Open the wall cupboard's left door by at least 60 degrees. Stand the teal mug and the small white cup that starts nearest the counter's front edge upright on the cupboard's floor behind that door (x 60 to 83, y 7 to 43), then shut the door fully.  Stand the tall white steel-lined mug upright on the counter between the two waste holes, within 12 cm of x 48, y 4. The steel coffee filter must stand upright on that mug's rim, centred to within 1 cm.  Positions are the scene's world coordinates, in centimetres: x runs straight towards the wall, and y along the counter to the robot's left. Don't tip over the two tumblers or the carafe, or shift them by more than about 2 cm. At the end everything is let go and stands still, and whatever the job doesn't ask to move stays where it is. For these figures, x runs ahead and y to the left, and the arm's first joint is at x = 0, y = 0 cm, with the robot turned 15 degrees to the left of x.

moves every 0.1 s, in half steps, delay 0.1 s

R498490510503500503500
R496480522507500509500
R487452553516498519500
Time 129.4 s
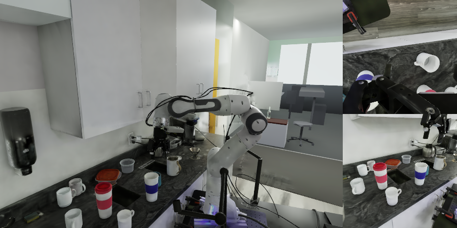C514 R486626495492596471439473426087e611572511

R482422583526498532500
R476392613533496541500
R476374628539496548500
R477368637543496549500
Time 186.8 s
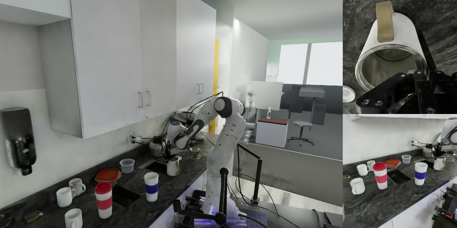C514 R497684610485596525414499450009e588562535

R501492503
R502480501
R502456501
R503432499
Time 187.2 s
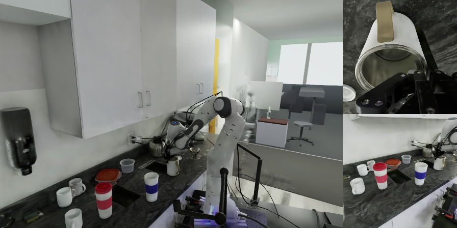C514 R497684610485595526414500450009e588562535

R501424498
R500424494
R504440489
R506458485
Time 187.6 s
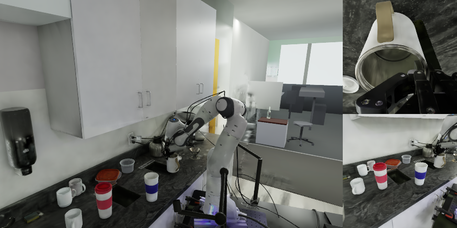C514 R496677612486595527413502450009e590563535

R507470483
R506474485
R506476485
R506476485
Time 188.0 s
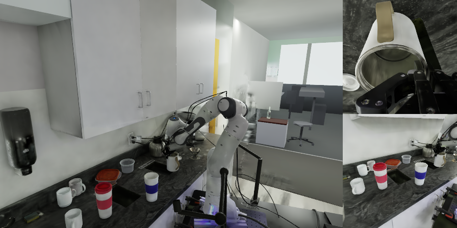C514 R497676612486595527413501450009e593563534

R505478487
R505482493
R505490498
R504498500
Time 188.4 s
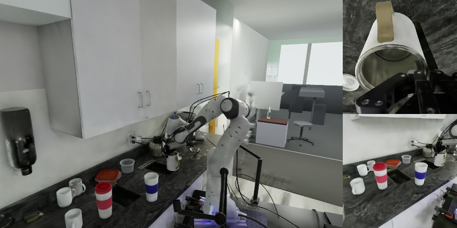C514 R497672610485596526414500450009e596564533

R503504499
R501508498
R499508497
R499506497
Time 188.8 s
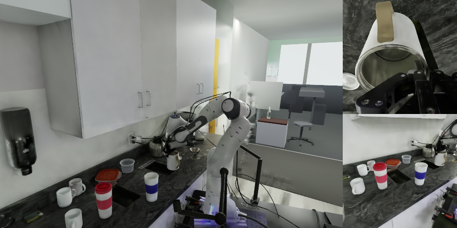C514 R497672610485596525414500449009e597564533

R500504500
R499504502
R499502504
R499502504
R499502504
R496486500
R492468499
R469444475
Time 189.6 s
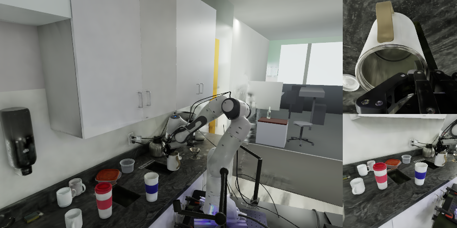C514 R497672609485596525414500449009e597564532

R450424452
R420436416500504500491
R398458388
R388500375498506499491
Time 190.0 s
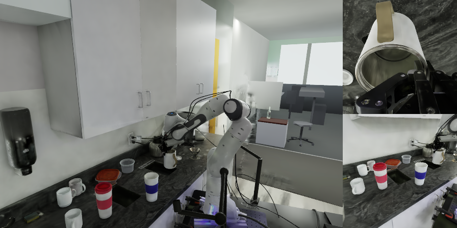C514 R487664600484595526414500448009e596564531

R388532375498506499491
R405560399499508497491
R415576423501508498491
R434582454500506500491
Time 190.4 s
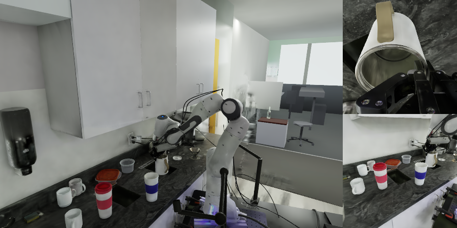C514 R474670581485596525414500449009e587562532

R453584477
R469568492
R479554498
R487534501
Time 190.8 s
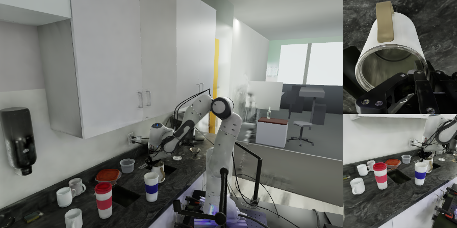C514 R469682578487596525414501450009e575560532

R488520502502504505491
R492508503502504505490
R494500504502504505491
R494502504
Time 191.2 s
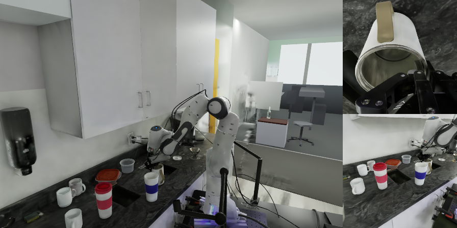C514 R468684578487596524413501450009e571560532

R494502504
R494502504
R496502505
R499502504
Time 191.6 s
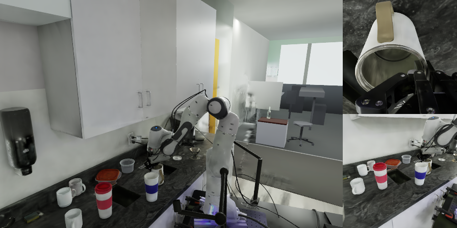C514 R468684578486596525413500451009e571560532

hold
hold
hold
R503502497
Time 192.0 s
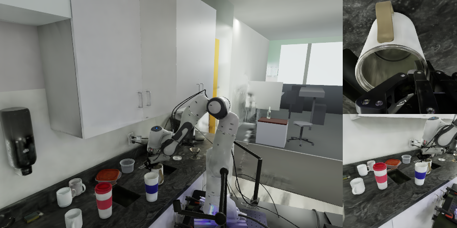C514 R467684578485595526412500452009e571560533

R503502497
R503502497
R503502497
R503502497
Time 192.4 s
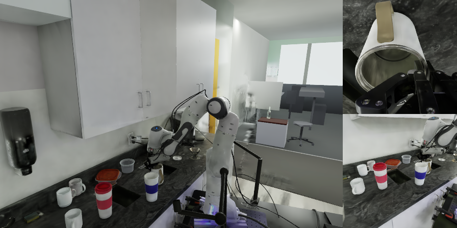C514 R467684578485595526413500451009e571560533

R503502497498500499531
R503502497498500499531
R503502497499500497530
R499498497500498500521
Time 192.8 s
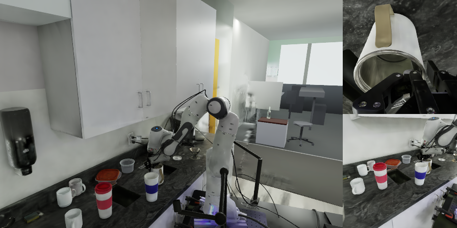C514 R468685578486596526413500452028e571560533

R499480497500500500512
R502464494
R507430492
R515400489501500498500
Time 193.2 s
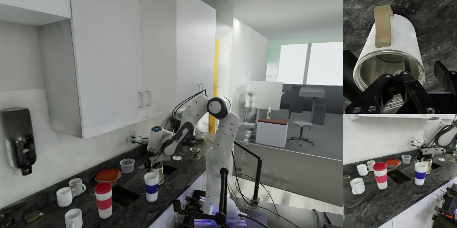C514 R468683578485596526413500451040e574560533

R532386502504504495500
R545384516507504492500
R573396555512510486500
R596410593519512480500
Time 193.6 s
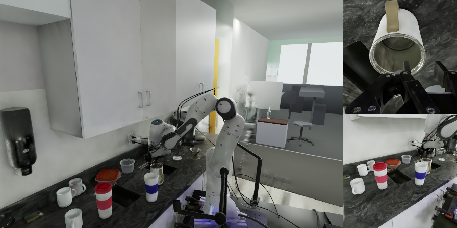C514 R472669579489595529411503455040e584561532

R611430631523516475500
R619446649526518472500
R616466657525518469500
R612480661524518467500
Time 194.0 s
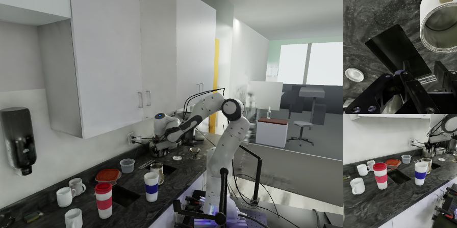C514 R489662599503592540408518465040e590562530

R607498664522518466500
R603512668519518463500
R597524672518518462500
R594532674516518461500
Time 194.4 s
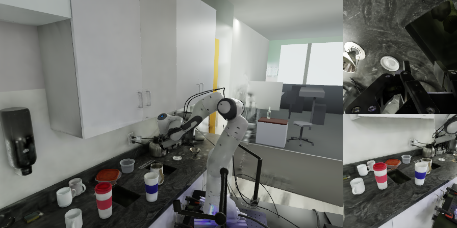C514 R506663621519586548409533477040e584561530

R589538676513518462500
R584544678512516464500
R578550680512516466500
R578554682509514467500
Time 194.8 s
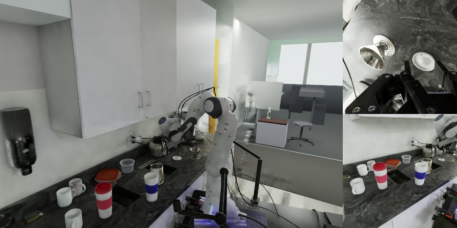C514 R521669644538578549413549489040e568561537

R575556677507514471500
R573558674507512473500
R565556653505510476500
R557556637501508481500
